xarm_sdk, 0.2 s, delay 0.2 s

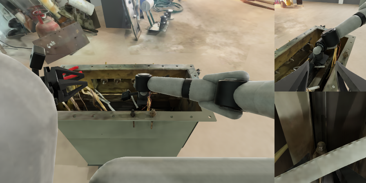R 503 26 508, -1 -3 -100, 100 -5 -1, 30. L 376 231 811, 47 -86 -17, -88 -48 -1, 40. Base. Camera 63 59 1086, 70 0 -72, 1 -100 0
right.set_servo_cartesian([503.1, 26.3, 508.3, -179.7, 2.0, 87.3])
right.set_gripper_position(288)
left.set_servo_cartesian([376.2, 231.1, 811.5, -177.2, -80.2, -64.1])
left.set_gripper_position(381)
base.move(0.0, 0.0, 0.0)

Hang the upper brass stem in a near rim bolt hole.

right.set_servo_cartesian([504.5, 28.0, 506.4, -179.7, 1.5, 86.9])
right.set_gripper_position(0)
left.set_servo_cartesian([376.2, 231.0, 811.4, -177.3, -80.1, -64.0])
left.set_gripper_position(397)
base.move(0.0, 0.0, -0.1)
